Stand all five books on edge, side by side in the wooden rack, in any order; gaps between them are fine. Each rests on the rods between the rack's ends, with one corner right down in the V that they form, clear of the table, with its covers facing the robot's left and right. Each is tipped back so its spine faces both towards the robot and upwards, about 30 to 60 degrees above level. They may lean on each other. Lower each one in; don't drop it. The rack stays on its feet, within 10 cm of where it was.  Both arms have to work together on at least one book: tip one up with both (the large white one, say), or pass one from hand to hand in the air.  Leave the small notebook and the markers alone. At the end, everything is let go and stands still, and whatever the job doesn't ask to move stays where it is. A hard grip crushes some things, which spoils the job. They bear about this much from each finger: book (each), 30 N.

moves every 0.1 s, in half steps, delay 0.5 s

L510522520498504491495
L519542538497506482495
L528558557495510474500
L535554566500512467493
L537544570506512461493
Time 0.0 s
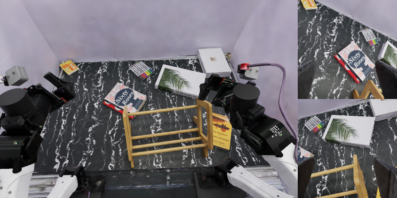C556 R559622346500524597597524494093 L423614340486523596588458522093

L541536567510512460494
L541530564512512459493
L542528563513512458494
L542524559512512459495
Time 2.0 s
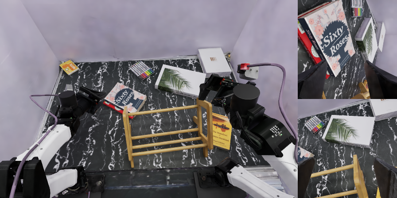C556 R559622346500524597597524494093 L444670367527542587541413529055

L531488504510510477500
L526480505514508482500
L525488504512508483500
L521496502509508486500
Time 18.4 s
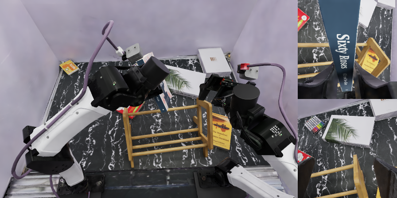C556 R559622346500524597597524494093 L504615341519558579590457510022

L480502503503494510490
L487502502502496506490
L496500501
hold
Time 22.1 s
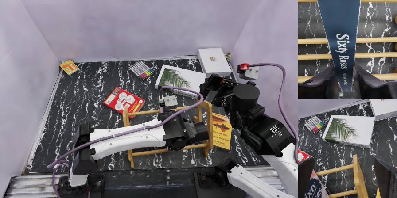C556 R559622346500524597597524494093 L518661322494570571599495513022

L483518490492500509490
L484514492493500508490
L486514491493500508490
L488512491492500506490
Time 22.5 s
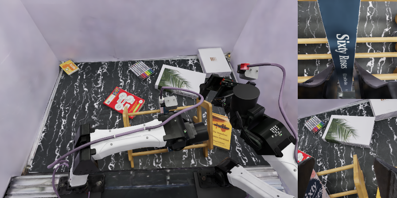C556 R559622346500524597597524494093 L517662322493570571599496513022

L488512491492500506490
L488512491492500506490
L488512491492500506490
L490512490495502506490
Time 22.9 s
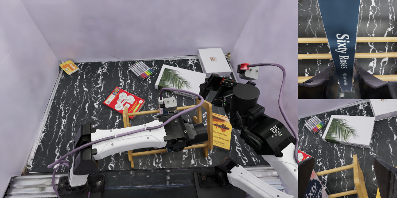C556 R559622346500524597597524494093 L517663322493570571599496514022

L488510491495502506490
L490510490495502506490
L491510494495502506490
L492510493495502506490
L492510493494502509490
L492510493494502509490
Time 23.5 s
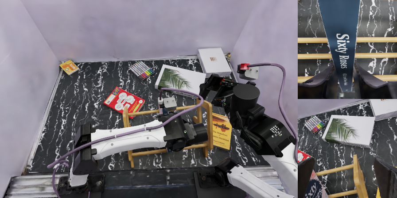C556 R559622346500524597597524494093 L517663322493570571599496515022

L492510493493502508490
L492510493495502506490
L492510493495502506490
L493510490496502508490
L492510493496502508490
L492510493495502506490
L491510494495502506521
L491510494496502508521
L494506495498502507518
L513488510506502495500
L516480515511500492500
L518480517511500492500
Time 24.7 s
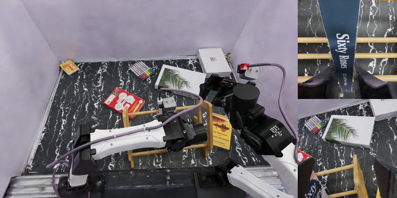C556 R559622346500524597597524494093 L516663322492571570599496515024

L518480517510500490500
R479508518496492495500 L515464524510500490500
R457518540490484490500 L512448529508500491500
R454518542490482490500 L512450526508500491500
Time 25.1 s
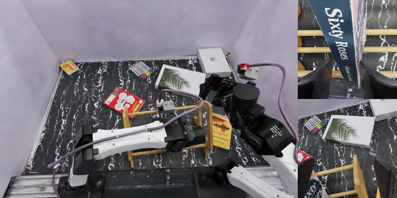C556 R559622346500524597597524494093 L513667319488575565599504514042

R443518550490478487487 L504446535515498496500
R438504551496474491487 L494446542521496502500
R448486541502476496490 L496452541523496500500
R444482545504474495491 L494440549533496500500
R442486549504472495492 L492432556541496502500
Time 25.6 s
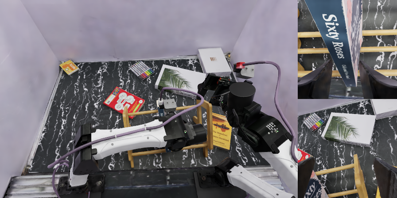C556 R556626350498531595598519496093 L515662320492574567599501512042

R448480541505476496494 L495436554539496498500
R443488548504472495492 L498428557544496499500
R439492548501470494492 L494424559547498500500
R448482541506474498494 L500428553543498498500
